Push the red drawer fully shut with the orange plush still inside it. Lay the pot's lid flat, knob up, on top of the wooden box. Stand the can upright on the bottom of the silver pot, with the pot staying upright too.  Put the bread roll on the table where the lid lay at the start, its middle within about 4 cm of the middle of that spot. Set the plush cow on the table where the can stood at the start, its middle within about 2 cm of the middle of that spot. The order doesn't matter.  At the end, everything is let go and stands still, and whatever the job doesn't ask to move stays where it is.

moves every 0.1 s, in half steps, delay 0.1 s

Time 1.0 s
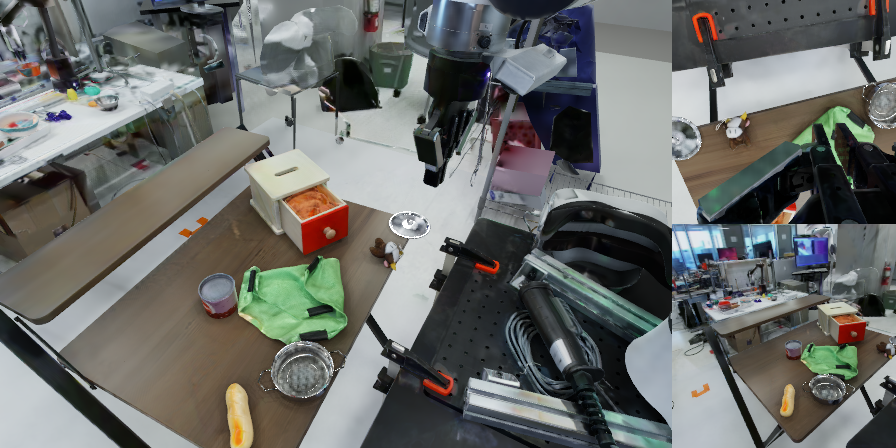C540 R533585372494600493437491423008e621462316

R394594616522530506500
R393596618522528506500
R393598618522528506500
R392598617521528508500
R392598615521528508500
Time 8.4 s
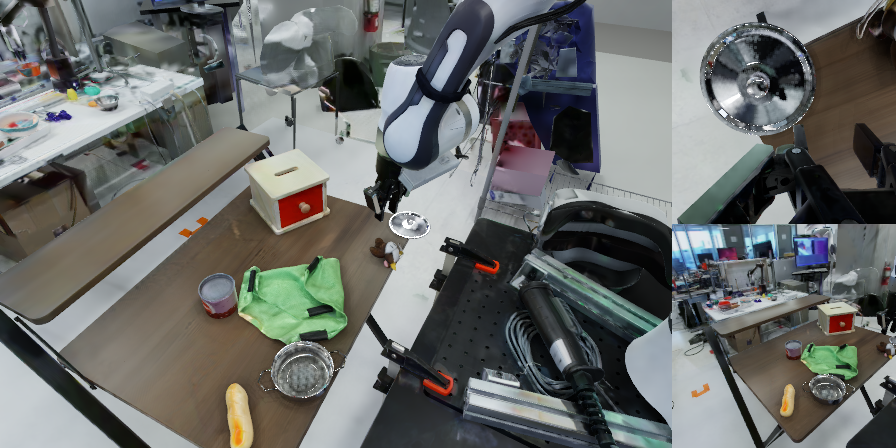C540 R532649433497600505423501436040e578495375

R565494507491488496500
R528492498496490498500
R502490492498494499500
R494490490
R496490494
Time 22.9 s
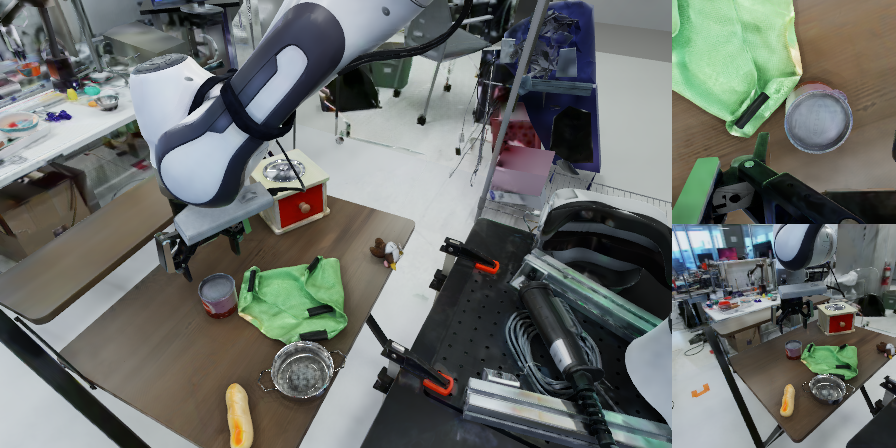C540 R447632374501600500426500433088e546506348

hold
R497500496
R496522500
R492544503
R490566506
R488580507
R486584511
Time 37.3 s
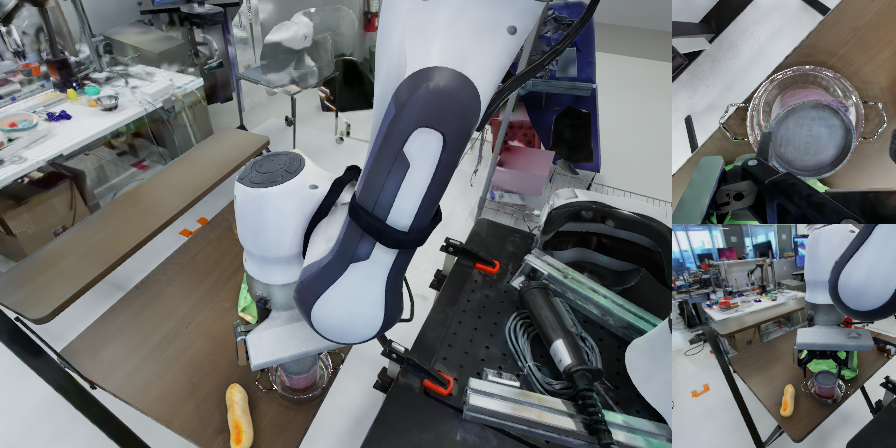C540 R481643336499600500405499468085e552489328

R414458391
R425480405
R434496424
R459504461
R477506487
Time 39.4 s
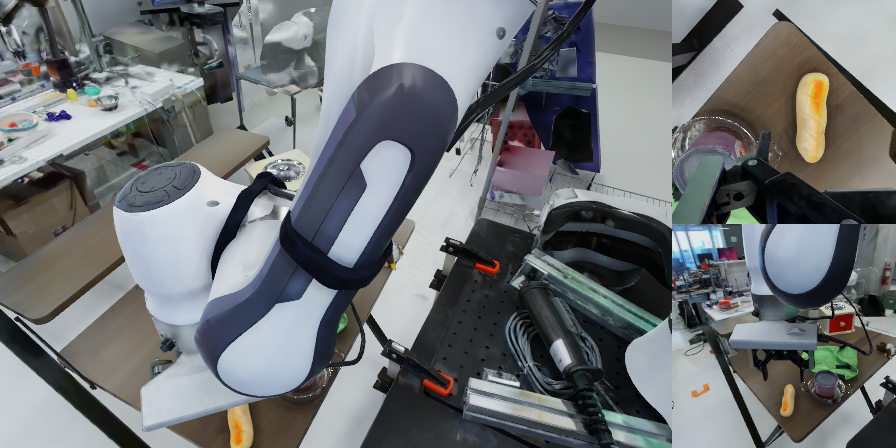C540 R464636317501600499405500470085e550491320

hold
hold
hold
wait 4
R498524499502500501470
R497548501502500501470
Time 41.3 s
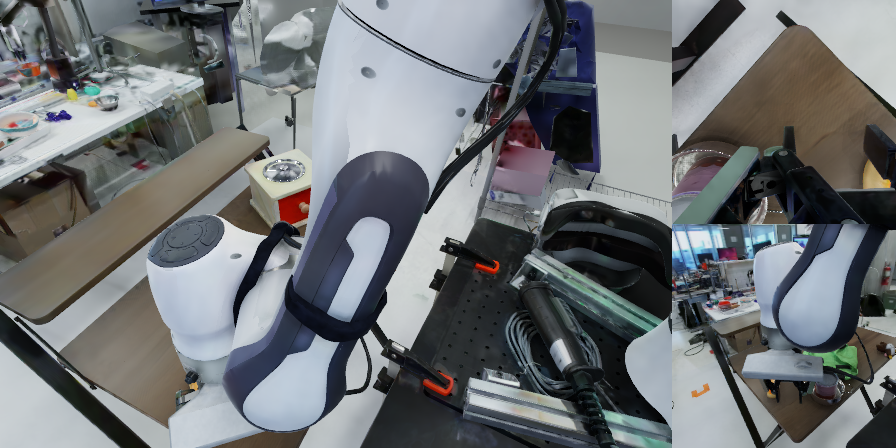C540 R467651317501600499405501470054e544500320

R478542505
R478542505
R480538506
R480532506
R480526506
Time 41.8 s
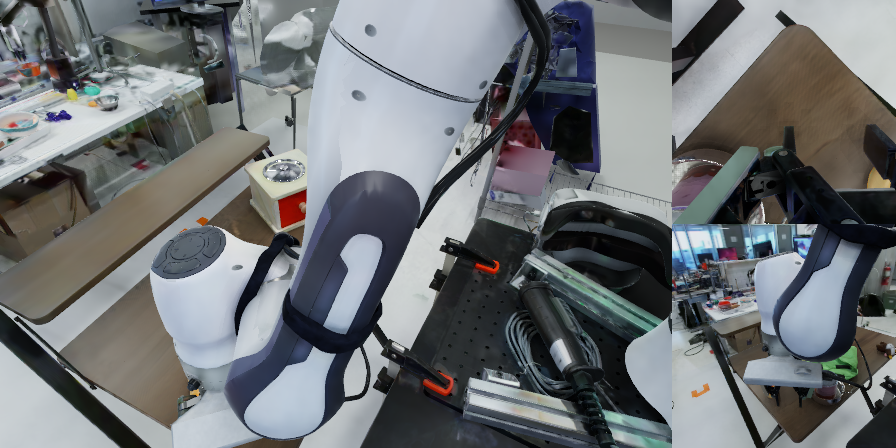C540 R467654317501600499405501470054e542502320

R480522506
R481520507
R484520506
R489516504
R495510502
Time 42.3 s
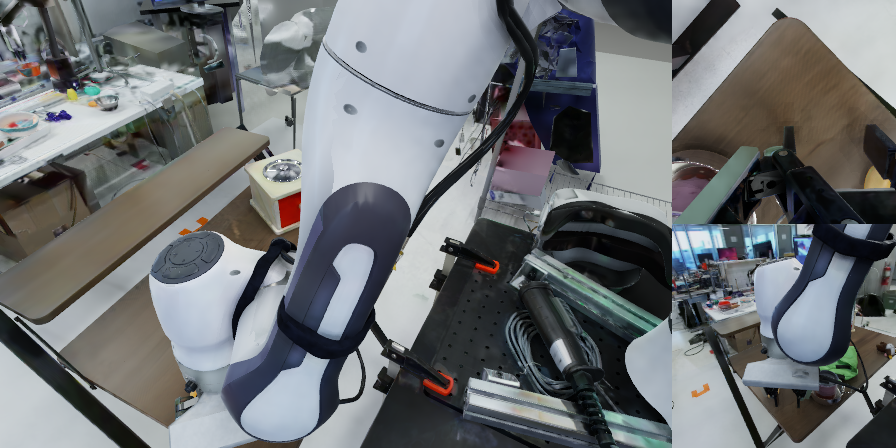C540 R465657318500600499405500470054e541504320

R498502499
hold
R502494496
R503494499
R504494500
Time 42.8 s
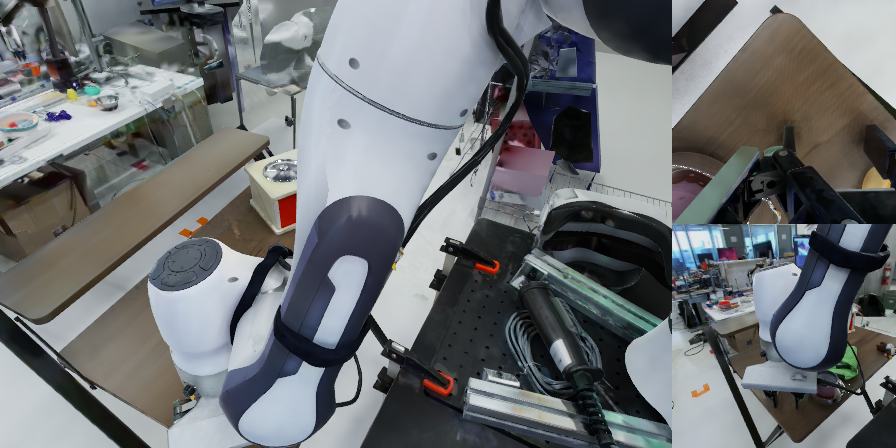C540 R464658318500600500405500470054e540506319

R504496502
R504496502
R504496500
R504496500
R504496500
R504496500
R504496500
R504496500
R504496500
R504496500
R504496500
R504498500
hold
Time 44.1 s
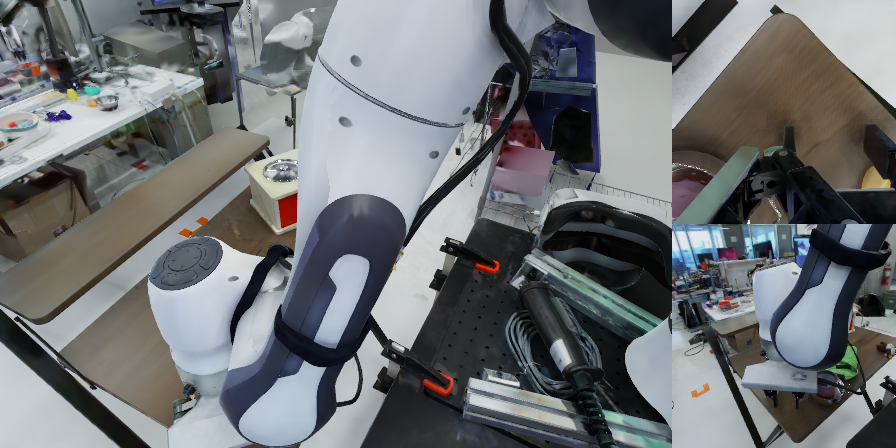C540 R464658318500600500405500470054e540505319

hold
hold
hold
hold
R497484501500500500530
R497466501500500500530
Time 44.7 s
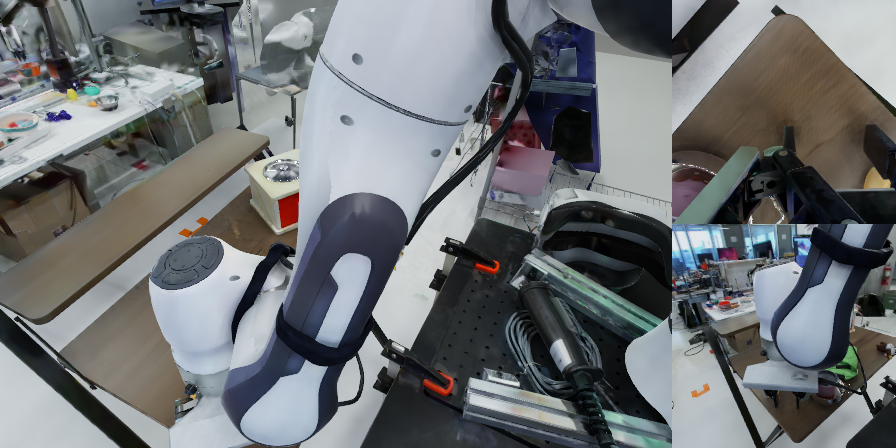C540 R464657318500600500405500470056e541505319

R482438514500500500527
R472414527501500498518
R447408550499500497510
R426412571
R420434575
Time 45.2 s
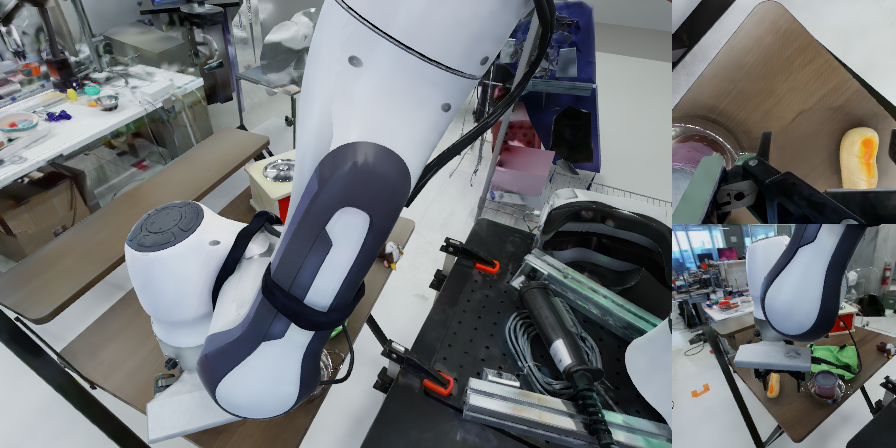C540 R459646321500600500404500471084e544500320

R423456570
R446484543
R466504520
R479518503
R484524497
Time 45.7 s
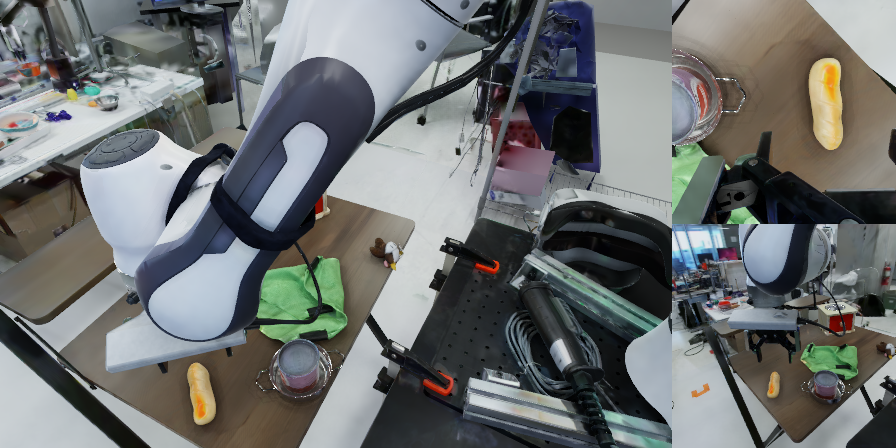C540 R450635332500600500404500472084e545498324

R484524497
R484520497
R486516498
R487512498
R493506501
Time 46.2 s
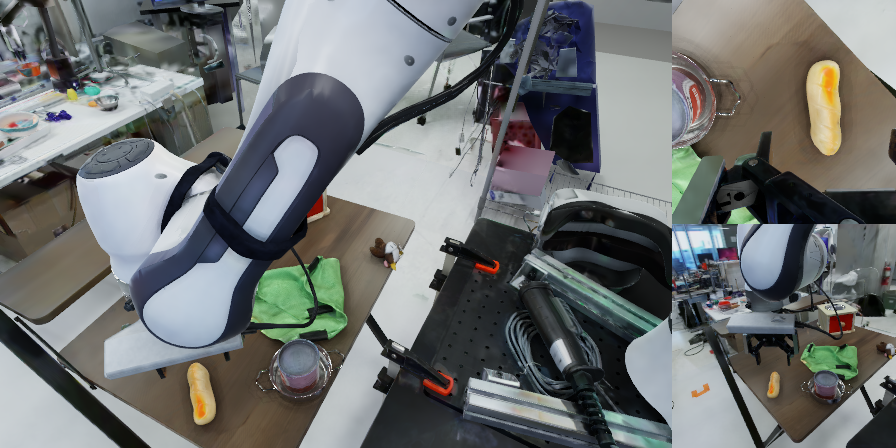C540 R449638331500600500405500470084e543501324

hold
R500496500
R502494501
R504496500
R504496500
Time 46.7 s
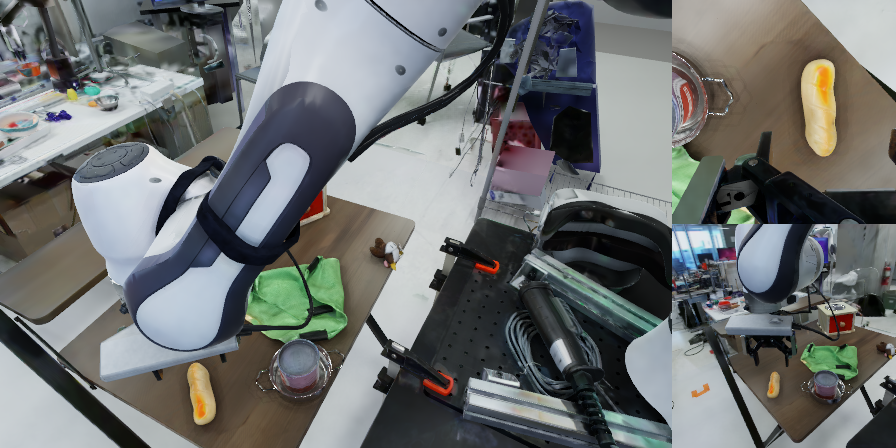C540 R448639331500600499405500470084e542502325

R506496501
R506496501
R506496501
R506496501
R506496501
R504496500
R505496498
R505496498
R505496498
R503496499
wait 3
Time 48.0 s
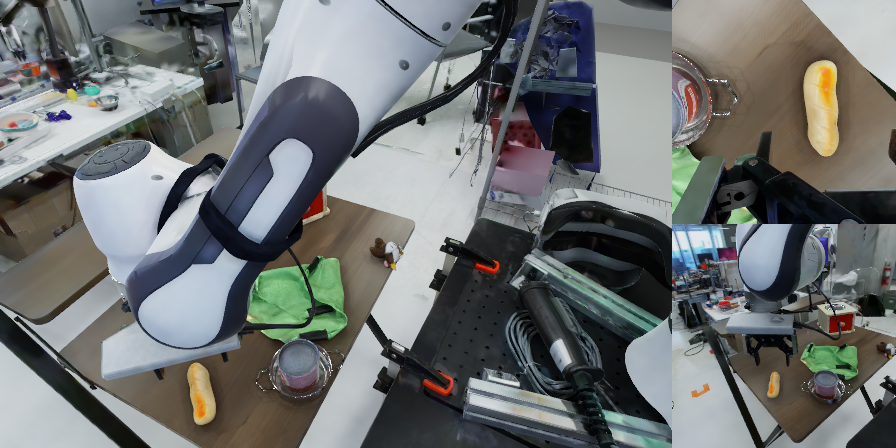C540 R449638331501600499405500470084e543501325

hold
hold
R495524502502494501470
R490544502502488501470
R487566500502484501474
R481580502502484501482
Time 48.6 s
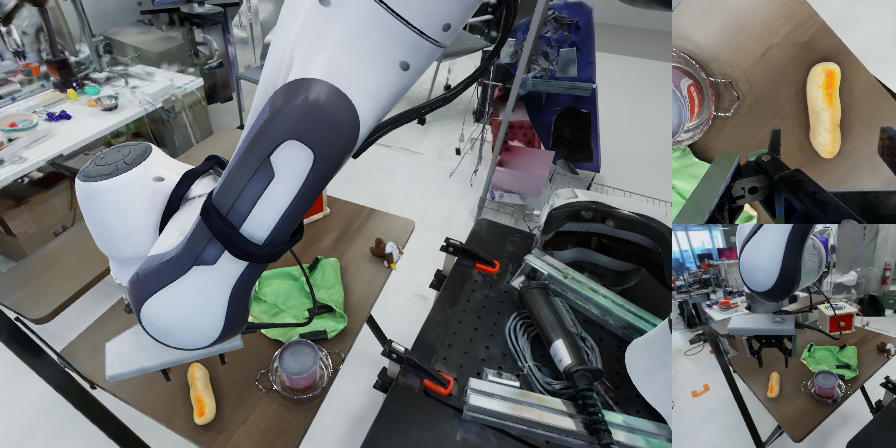C540 R449639331501600499405501468072e543501325

R472582502501486503492
R466576506502490505500
R465558508502492505500
R465550508502494505500
R468542507502496505500
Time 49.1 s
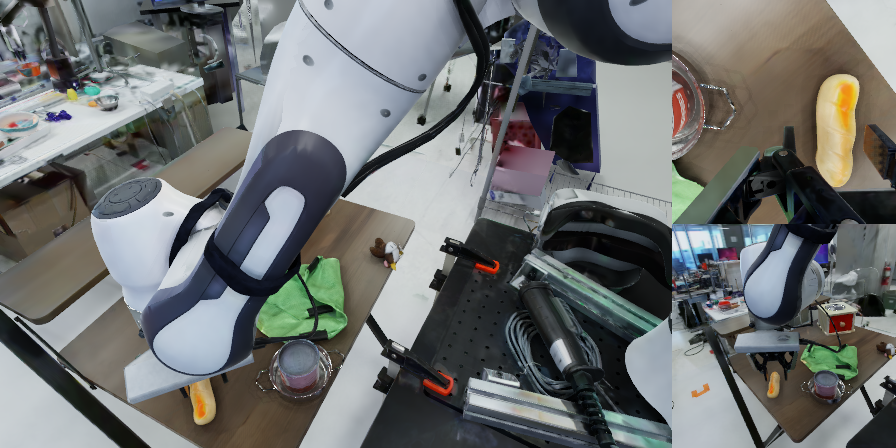C540 R450649330503600499408502462054e539508325

R471540506504496506500
R473540505504498506500
R473540505504498506500
R473542505502498505500
R473538505502498505500
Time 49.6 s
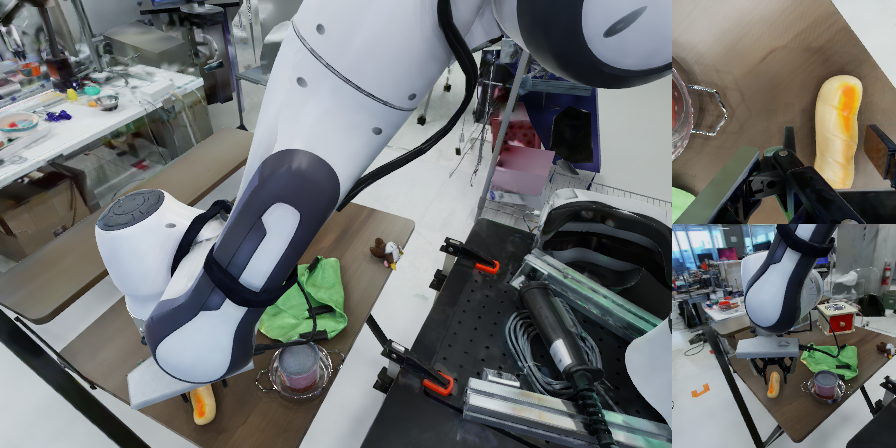C540 R450653330503600498408502461054e538511325

R475534506502498505500
R475528506504498506500
R475524506504498506500
R476520504503498504500
R478520505503498504500
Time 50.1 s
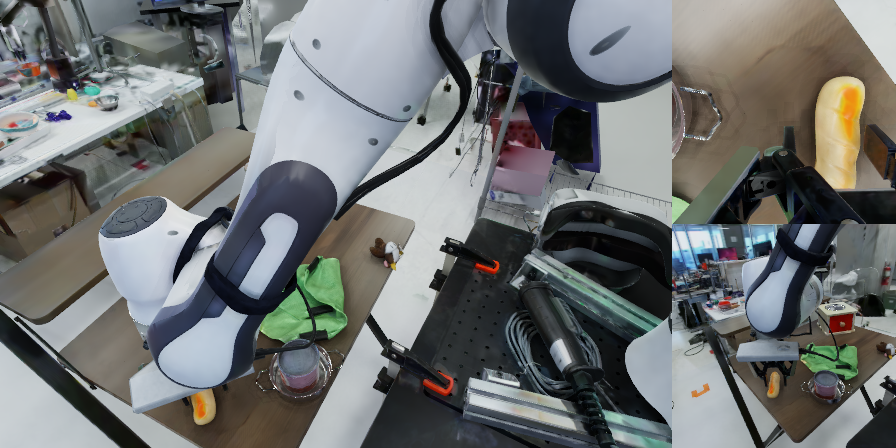C540 R449655330502600498408501461054e537513326

R478520505
R482520505
R487516505
R492510503
R495502502
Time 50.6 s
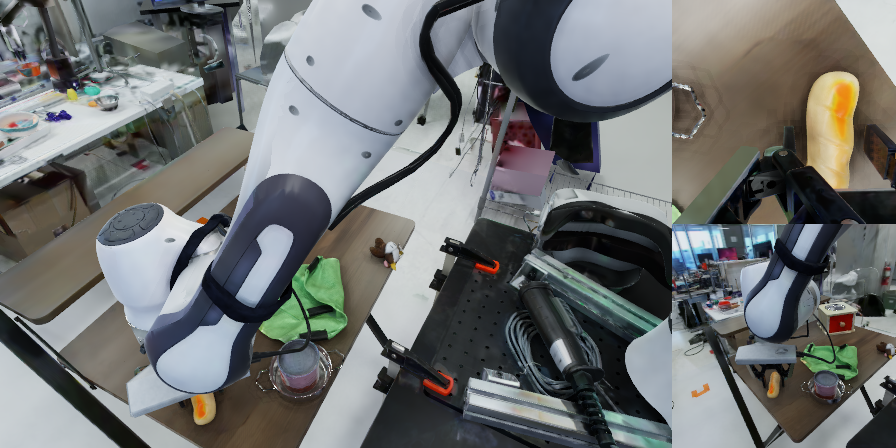C540 R447658331501600499408501460054e536516326

R499496502
R502494501
R504494500
R504494500
R504494500
R504494500
R504494500
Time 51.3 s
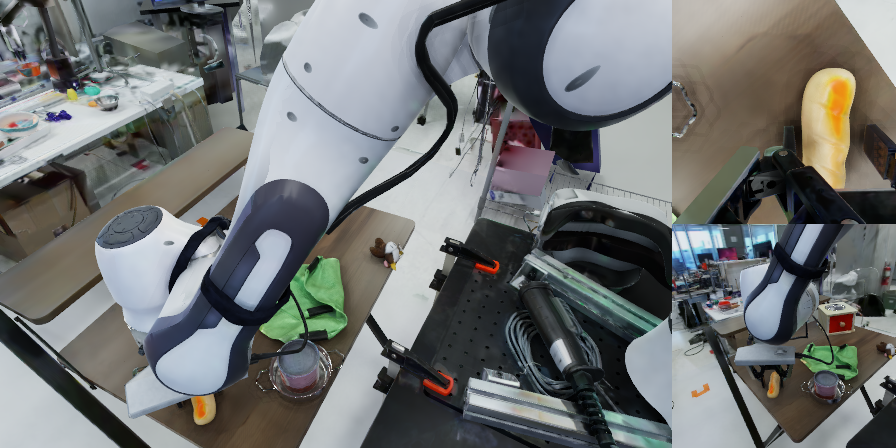C540 R446658331500600500408500460054e536517326

R504496500
R504496500
R504496500
R504496500
R505496498
R507496499
R507498499
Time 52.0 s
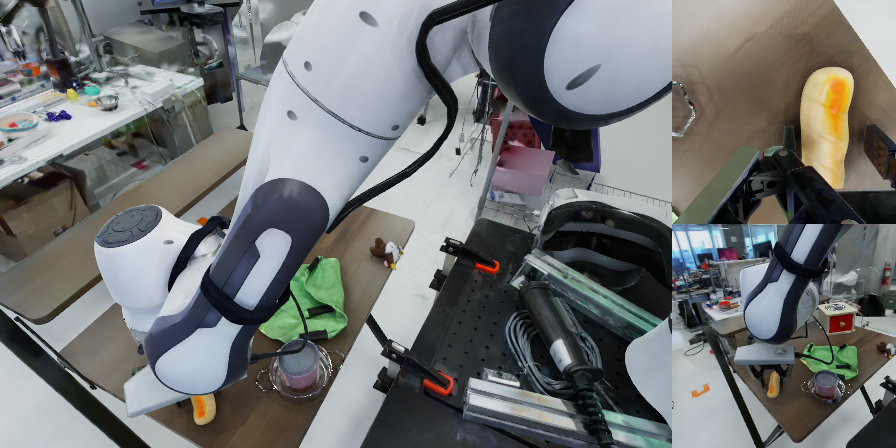C540 R446658331500600500408500460054e536517326

R505498498
hold
hold
hold
hold
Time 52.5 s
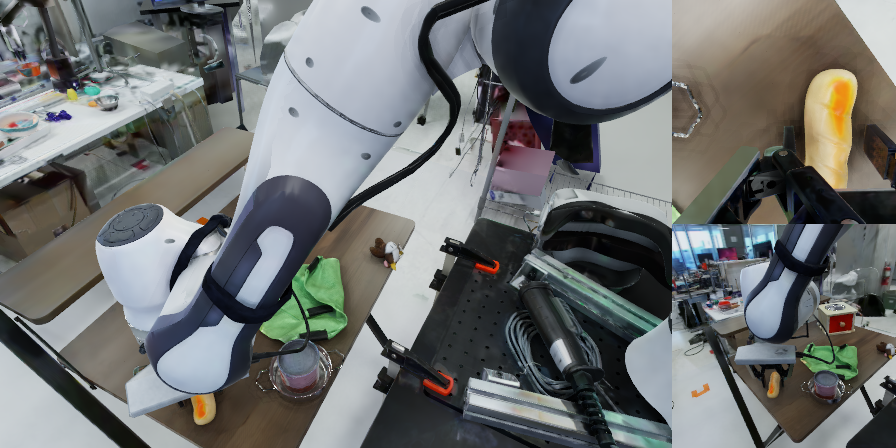C540 R446657331501600500408501460054e536516326

hold
R500500500500500500460
R500500500500500500460
R500500500500500500460
R500500500500500500460
R500500500500500500468
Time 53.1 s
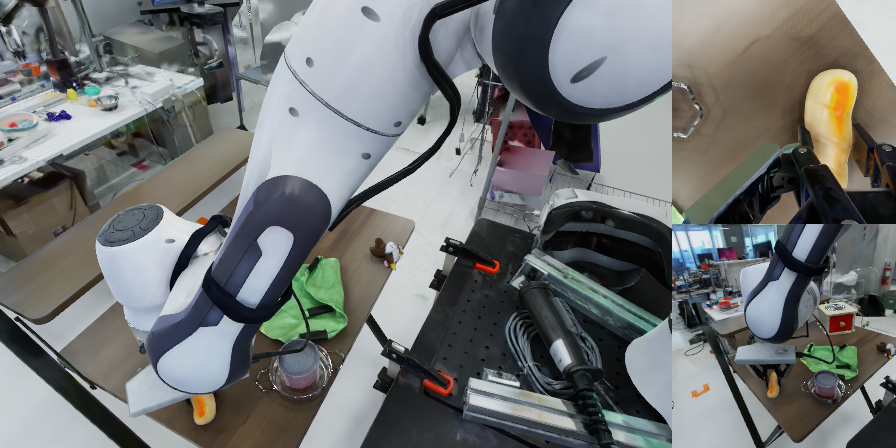C540 R446657331501600500408501460030e536516326

R500502500500500500473
R500502500500500500473
R500502500500500500473
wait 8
R500480500
R501456503
R523424526
R547396551
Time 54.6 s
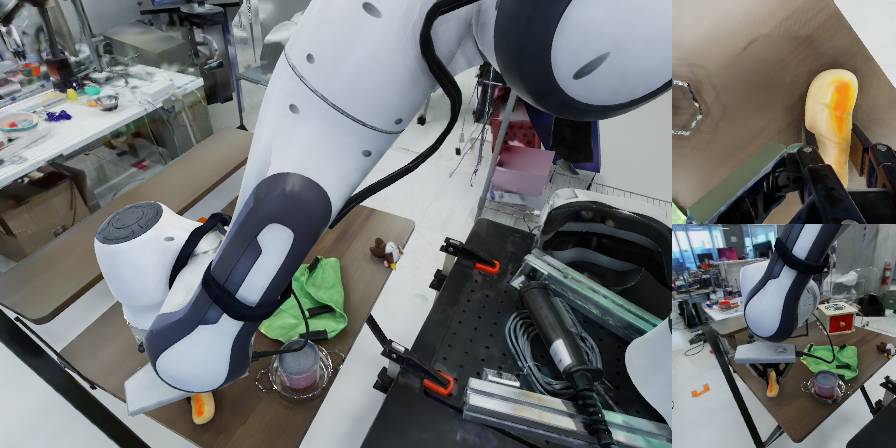C540 R446656331500600500408500460028e537514326

R584406589
R616426619501500498490
R637454636501500498490
R642474640500500500490
R639486637499500502490
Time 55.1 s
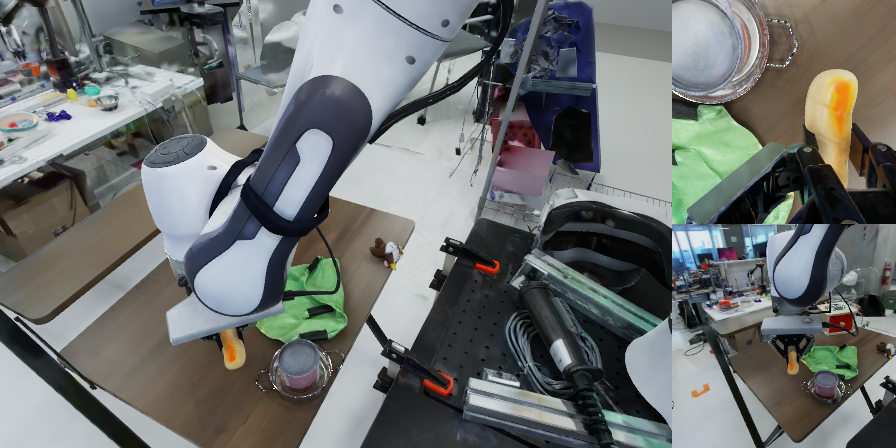C540 R460644349502600500407502463028e545500333

R633486631
R627484629498500504490
R621482628
R618480629497502505490
R615480632499502506490
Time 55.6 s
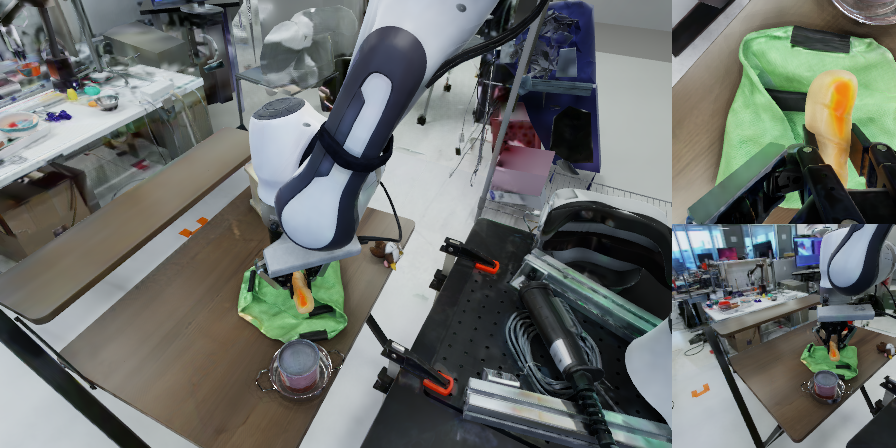C540 R486644375503600500406503465028e554492344

R614482634499502506490
R613484635
R611484634
R610484636500500504490
R609484638502502505490
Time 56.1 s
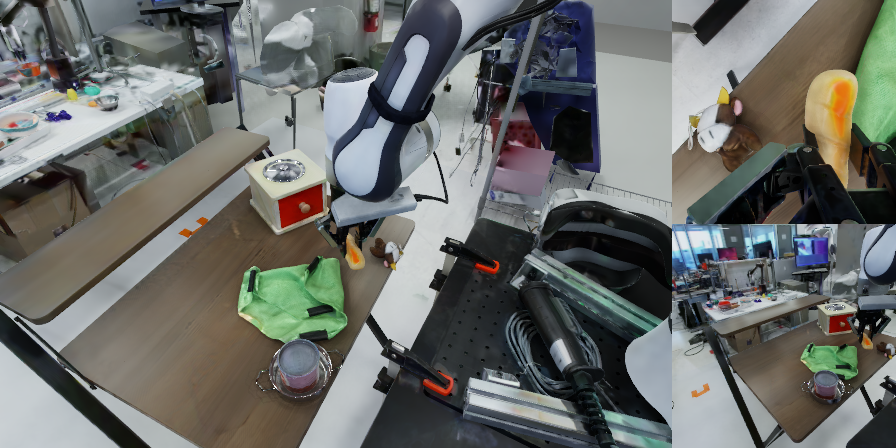C540 R510644400503600499405502468028e565489356

R607486639502502505490
R602492635501500507490
R599498633502500505490
R577516614
R555534599
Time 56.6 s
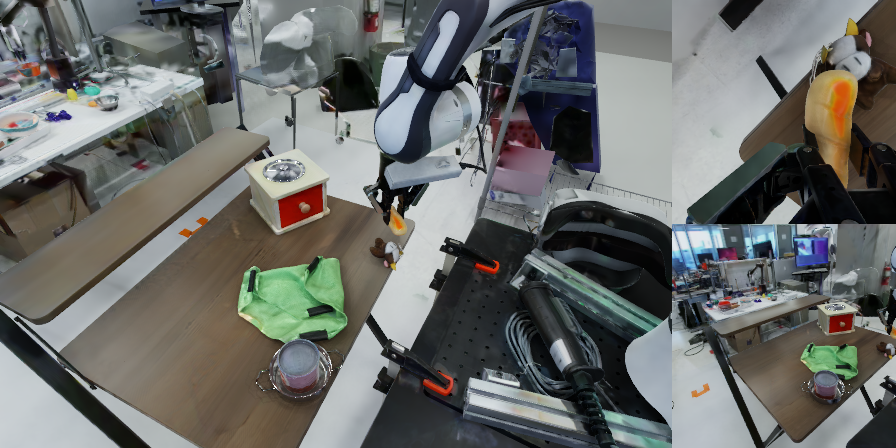C540 R533643423503600499405502470028e574488366

R524552571
R504568553
R488568539
R482564533502498505490
R481550531502498505490
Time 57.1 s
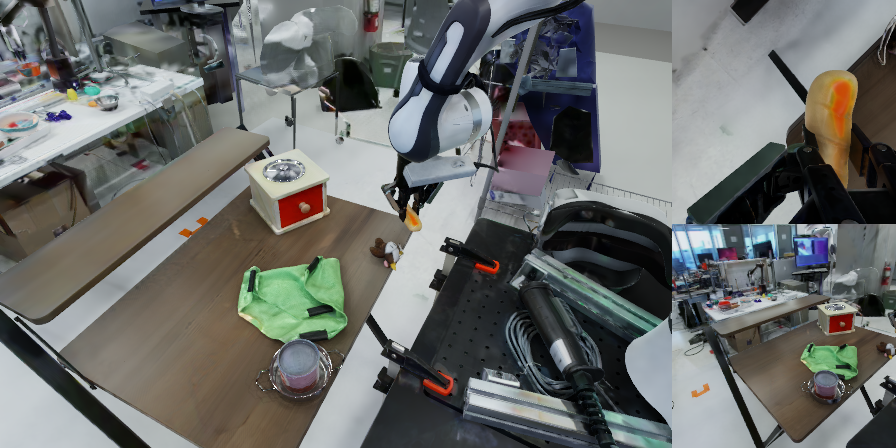C540 R542650430503600499404502470028e577493372

R481538531502498505490
R481528531502498505490
R482522529504498506490
R482516529504498506490
R483512527504498506490
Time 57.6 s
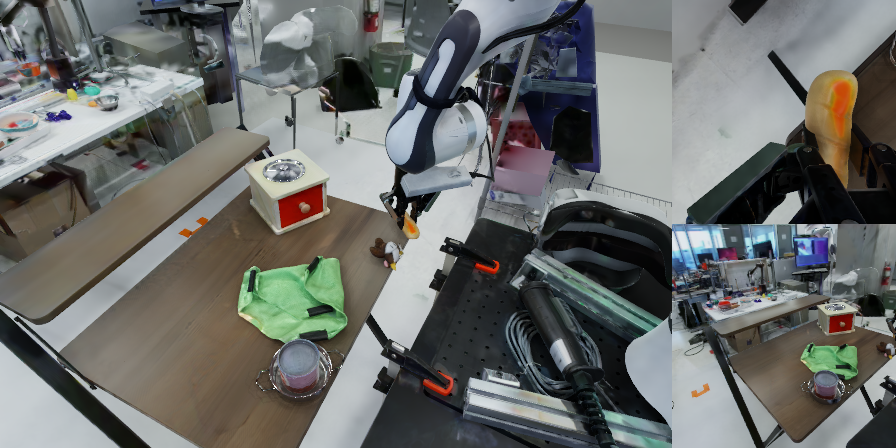C540 R541655431503600498404502471028e575497375

R484510525502498505490
R484510525502498505490
R485510526502498505490
R487510523
R492508516
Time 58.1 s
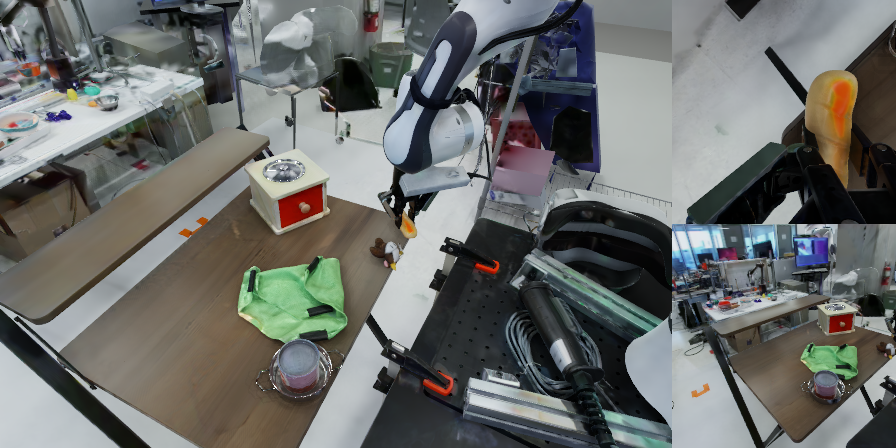C540 R540656432502600499405501470028e575498375

R496506509
hold
hold
R499496497
R502496496
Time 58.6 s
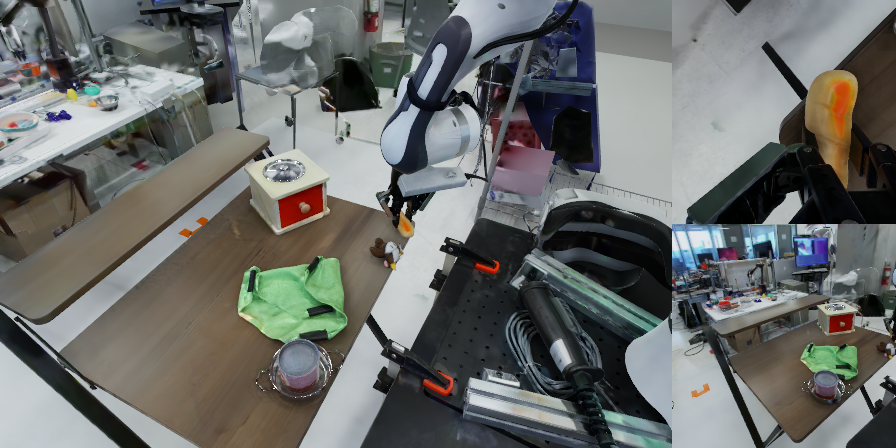C540 R539657434500600500405500470028e574500377

R502496496
R504496497
R504496497
R504496497
R504496497
R504496497
R504496497
R504496497
R504496497
R502496496
R502496496
R501496498
R501496498
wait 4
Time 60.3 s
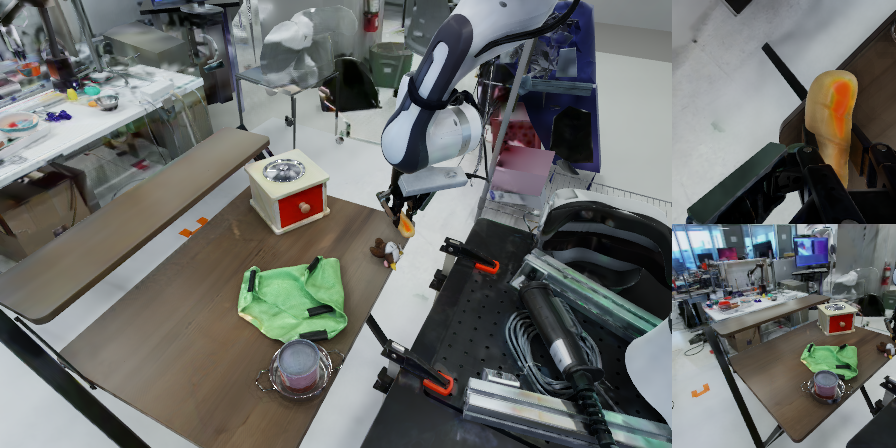C540 R539657434500600500405500470028e575500377

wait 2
R499500502500500500540
R499500502500500500540
R499482502500500500540
R499464502500500500532
R494436488500496500524
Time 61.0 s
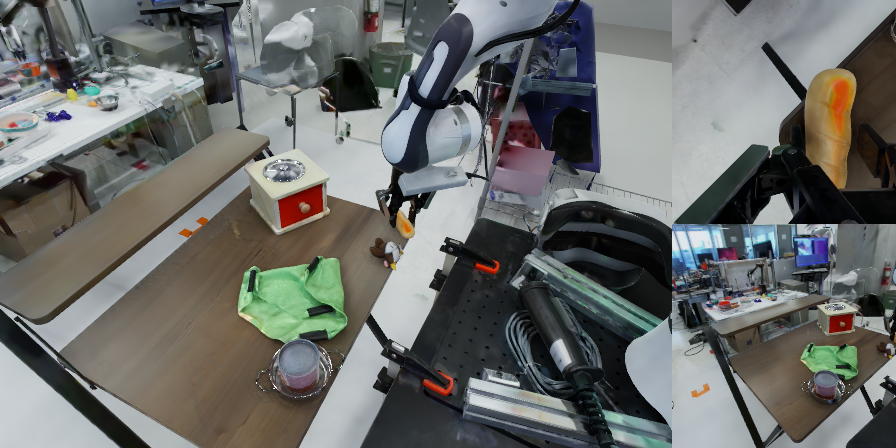C540 R539656434500600500405500470049e575499376

R490414473498490499515
R481416451496468498506
R474422434497446496500
R468440418497432496500
R467454411498424495500
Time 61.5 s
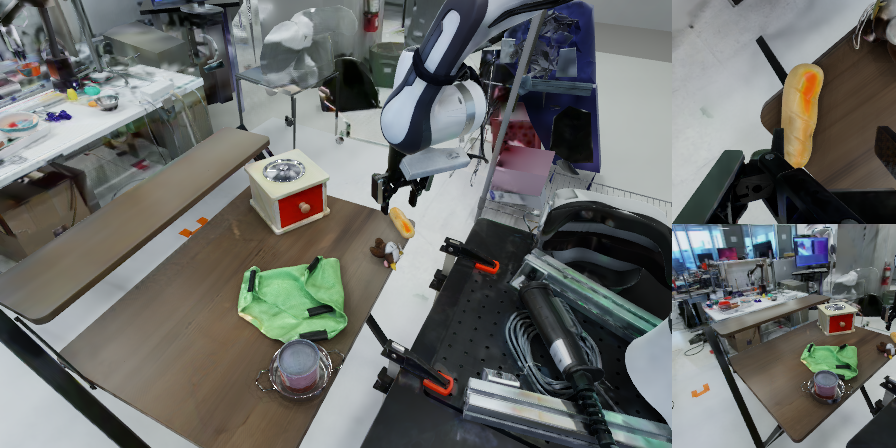C540 R534644430498600501410499456068e577490370

R468462409498422495500
R467466411498420495500
R468466418498424495500
R469466426498428495500
R484472450500448496500
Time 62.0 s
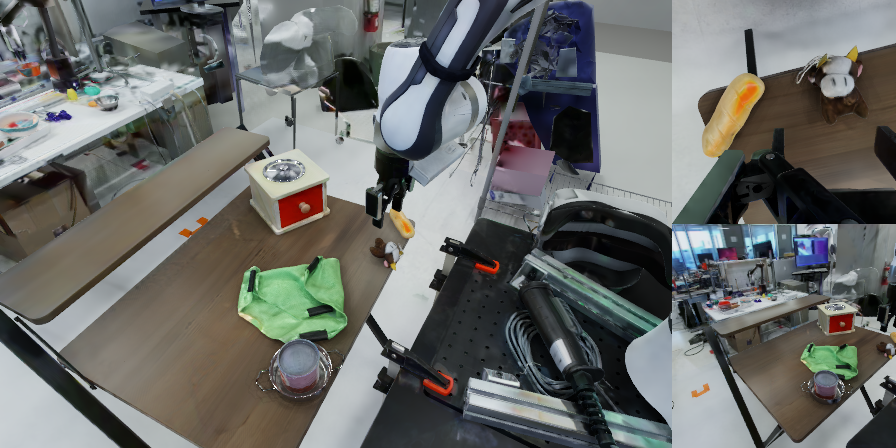C540 R526638414498600500440499420068e579484364

R495480473500468496500
R506488492500484496500
R508494502500490496500
R507496503500494496500
R506496505500494496500
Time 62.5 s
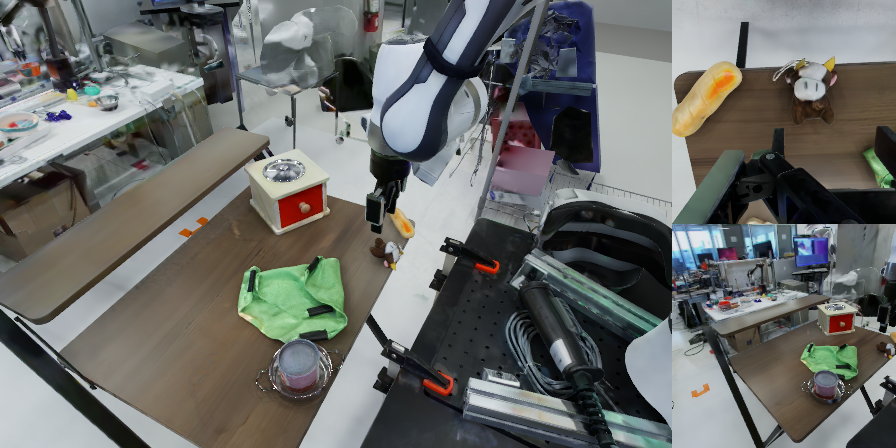C540 R524636409498600500453499412068e580481361

R505496504
R504496506
R501496507
R499498506
R497500505
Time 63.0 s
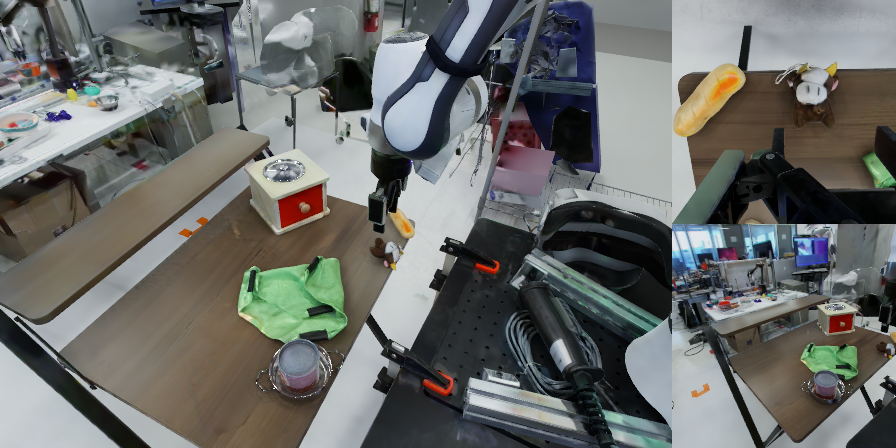C540 R525635409500600500455500411068e580481361

R496502503
R497504501
R497504501
R498504499
R498504499
R498504499
R498504499
R498504499
R498504499
R498504499
R498504499
R498504499
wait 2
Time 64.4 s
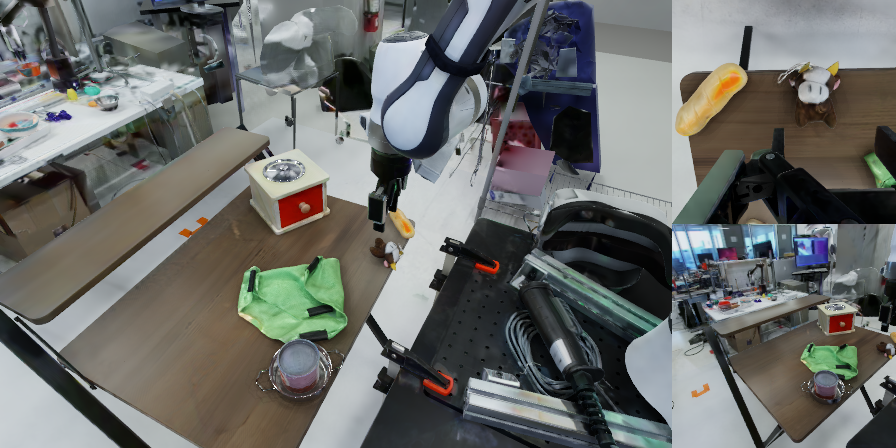C540 R525635409500600500455500411068e580481361

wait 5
R498524499500502500500
R496548498500504500500
R494572499
R493582501502506501500
R491580505502508501500
R491570505502508501500
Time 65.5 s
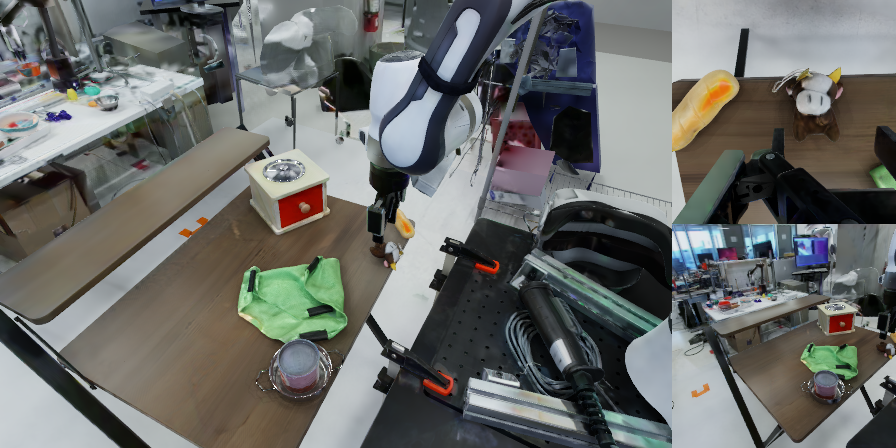C540 R525643408501600498454499411068e576486364

R492548507504506502500
R491536509504504502500
R494528508
R494524508
R497522507
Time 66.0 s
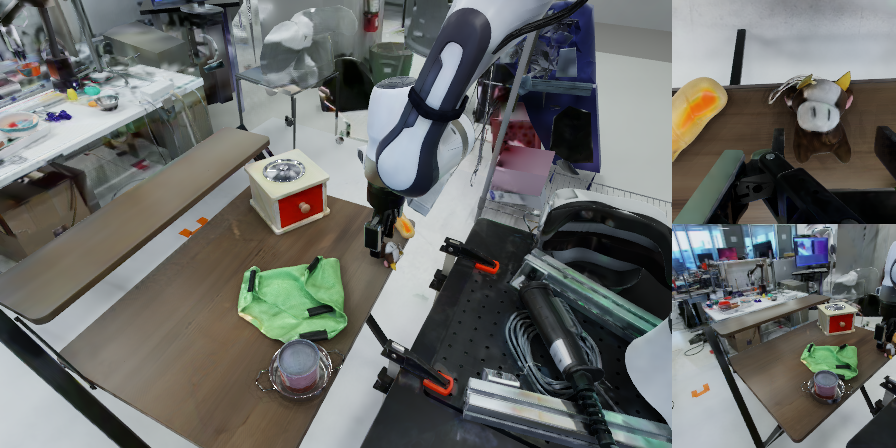C540 R524652408501600498453499412068e572493369

R497522505
R497522505
R497522505
R497518505
R497512505
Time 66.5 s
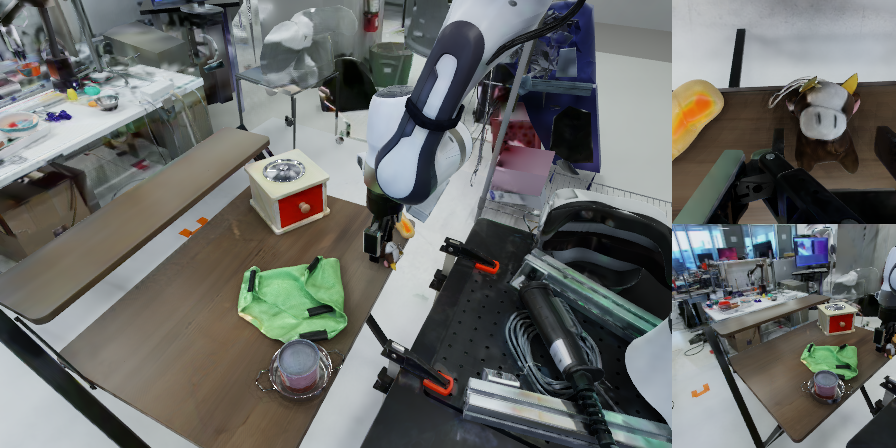C540 R524656409501600498453499412068e571495370

R497506505
R497502505
R498500504
hold
hold
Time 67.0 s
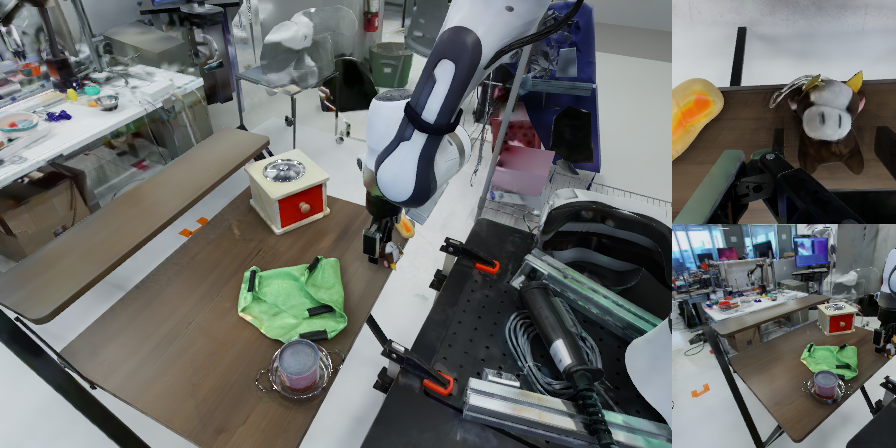C540 R524657409501600499452499412068e570496370

hold
hold
hold
hold
hold
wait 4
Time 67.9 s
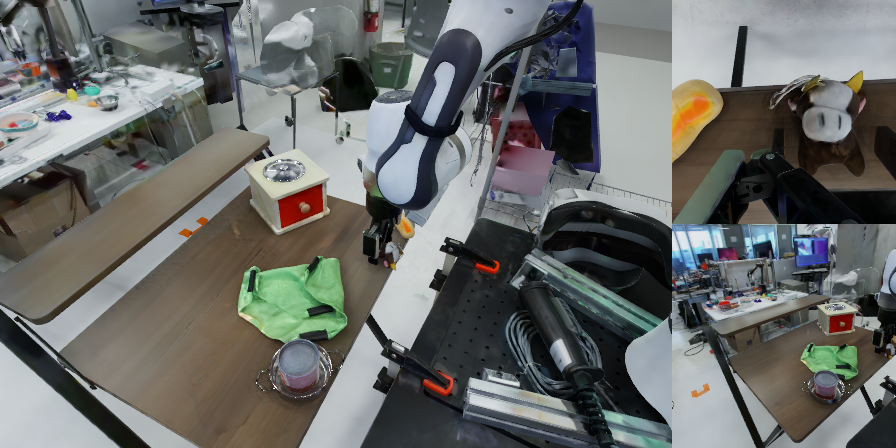C540 R524657409500600500452500412068e569497370

hold
R500498500500500500460
R500498500500500500460
R500498500500500500460
R500498500500500500460
R500498500500500500460
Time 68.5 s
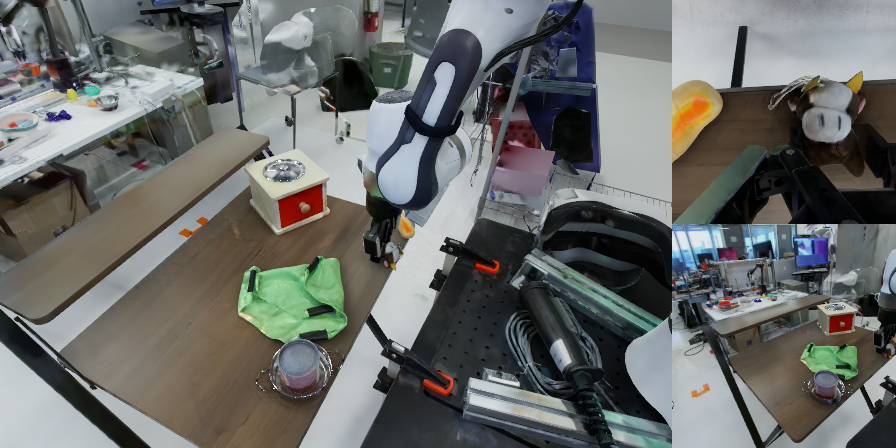C540 R524657409500600500452500412042e569497370

R500498500500500500463
R500498500500500500472
R500498500500500500472
R500498500500500500472
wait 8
R500476500
R500454500
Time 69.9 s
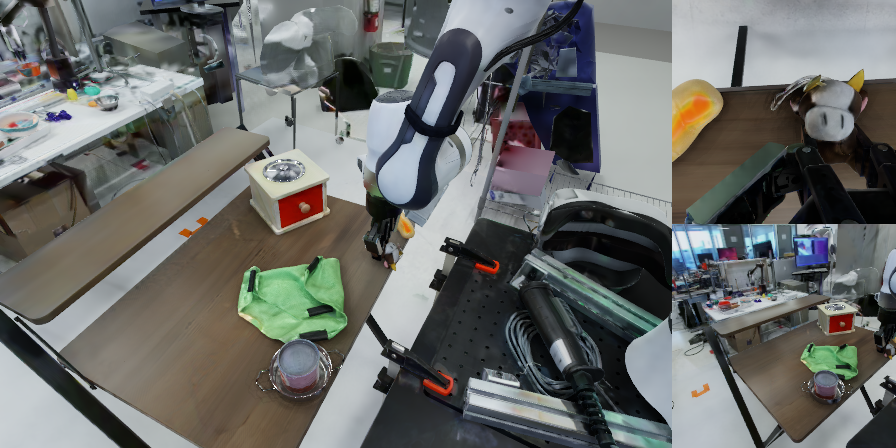C540 R524657409500600500452500412028e570496370

R480418491
R462390478
R416406454
R376430435
R347462421
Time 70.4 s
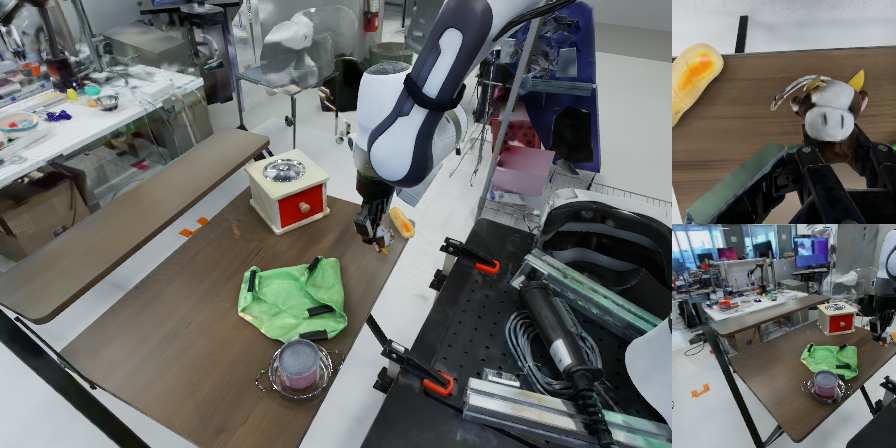C540 R516644408499600502452501412028e571489364

R330488420495502497490
R325502426495502497490
R324512437495504497490
R322518442495504497490
R321522444493504497490
